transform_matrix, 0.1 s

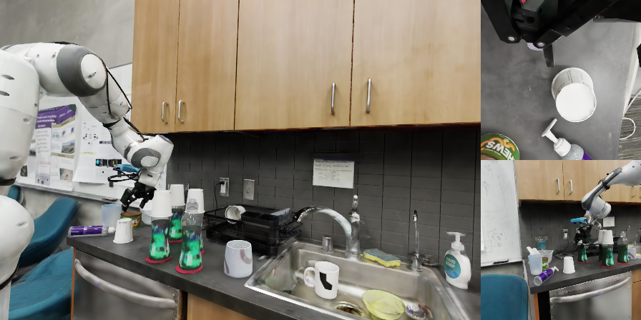R 552 256 277, 1 50 -87, -100 2 0, 83. Camera -163 -563 499, 91 41 0, 41 -91 4
matrix: -0.019 -1.000 0.008 0.552 -0.868 0.021 0.496 0.256 -0.496 0.003 -0.868 0.277; gripper: 0.083

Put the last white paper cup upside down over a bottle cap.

matrix: -0.030 -0.999 0.011 0.561 -0.865 0.031 0.501 0.270 -0.501 0.005 -0.865 0.265
